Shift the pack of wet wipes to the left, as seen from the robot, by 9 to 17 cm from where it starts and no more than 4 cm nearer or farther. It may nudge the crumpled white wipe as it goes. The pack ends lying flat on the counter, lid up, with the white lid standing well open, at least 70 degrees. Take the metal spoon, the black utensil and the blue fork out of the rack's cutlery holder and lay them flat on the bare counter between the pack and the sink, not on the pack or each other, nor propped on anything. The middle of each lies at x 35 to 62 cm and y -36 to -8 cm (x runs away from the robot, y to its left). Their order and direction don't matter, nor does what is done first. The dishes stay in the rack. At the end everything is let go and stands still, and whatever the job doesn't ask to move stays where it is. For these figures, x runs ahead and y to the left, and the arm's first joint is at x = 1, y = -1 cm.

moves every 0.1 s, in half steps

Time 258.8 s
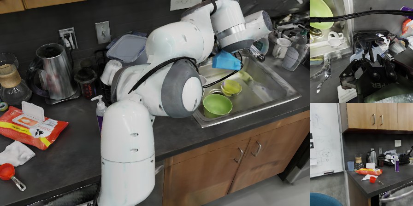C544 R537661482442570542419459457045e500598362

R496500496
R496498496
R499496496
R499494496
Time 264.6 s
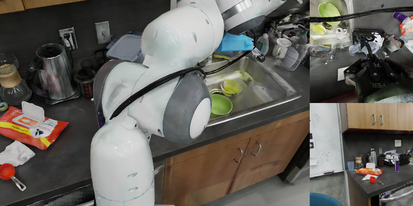C544 R537631465454574549414476456014e498580335

R441550413516488488490
R437568427518488487490
R431586435518488484490
R438574449515490487490
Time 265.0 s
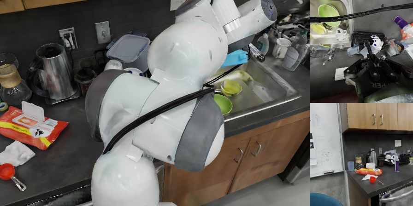C544 R533637458457573553413482454014e499576321

R437576457513490488490
R439578466513490488490
R438588470512490486490
R446574476511490488490
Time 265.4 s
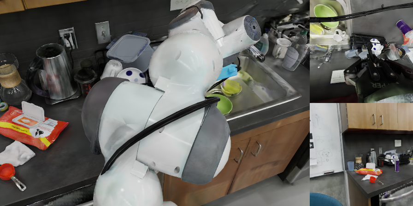C544 R526650454460573555413488452014e500575315

R443574479512490489490
R444576480513492488490
R442584480513492488490
R449570479512492489490
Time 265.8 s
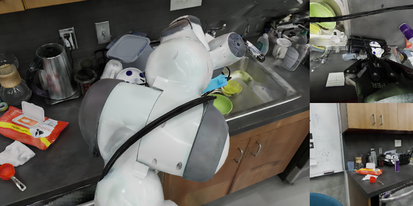C544 R520661454462573557413493450014e499575315

R452574479510492491490
R457580482512492489490
R467566484509494489490
R488572468505494490490
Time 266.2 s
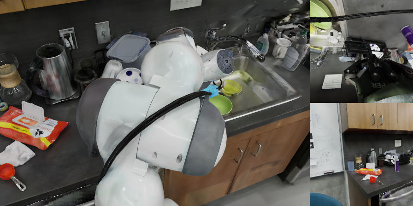C544 R515670453462571559414496449014e498575316

R505574455503494492490
R522572437503494492490
R534572424503494492490
R531562424503494492490
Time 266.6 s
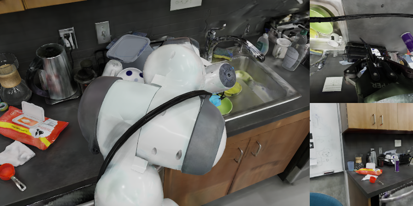C544 R519677448463571560414497450015e499575317

R530574417502494493490
R526582415502494493490
R521582419500494494490
R517588423500492494490
